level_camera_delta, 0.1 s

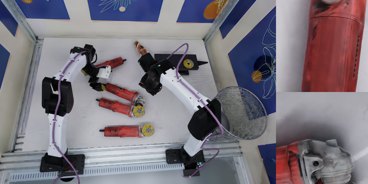R 117 783 358, -7 99 11, 79 12 -60, 39. L -104 853 418, 58 80 -18, -24 -4 -97, 78. Camera 925, 8 91 40, 100 -9 0

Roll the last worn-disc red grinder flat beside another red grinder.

R494498509502499501501 L494488521513502499499
